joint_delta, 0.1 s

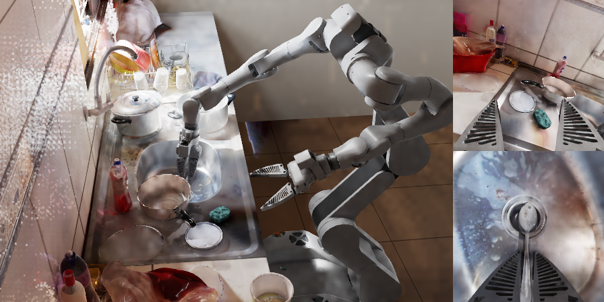R joints -7 -37 -62 -71 -4 -39 56, 562 -208 -120, 13 17 -98, 95 -30 7, 22. L joints 126 -18 -8 -163 -16 23 -13, 332 262 177, 92 1 -38, 15 -94 32, 119. Camera 564 1572 1241, -8 -82 -56, -100 10 0

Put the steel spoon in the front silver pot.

R496498505495506492496478
